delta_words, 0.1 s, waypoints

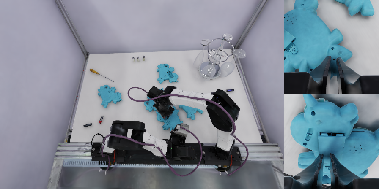R 81 889 338, -5 100 7, 83 0 55, 10. L 151 890 264, 33 30 90, 94 1 -35, 8. Camera 934, -6 87 49, 100 6 0

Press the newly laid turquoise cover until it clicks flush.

R right 10 down 31 near 6 tipnear 2 tipright 3 close 1 L left 10 down 26 near 4 tipnear 2 cw 2 tipleft 6 close 1
